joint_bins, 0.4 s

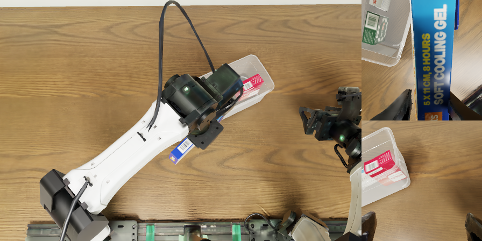R joints -32 67 41 -25 -39 -19, 301 -319 165, 74 27 -62, 11 -95 -28, 76. L joints -49 100 100 -81 0 -2, 232 -9 218, 11 -11 -99, -71 -70 0, 25. Camera 25 34 900, 32 0 -95, -1 -100 0

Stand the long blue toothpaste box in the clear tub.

127 144 150 107 142 140 202 141 168 181 112 133 160 60
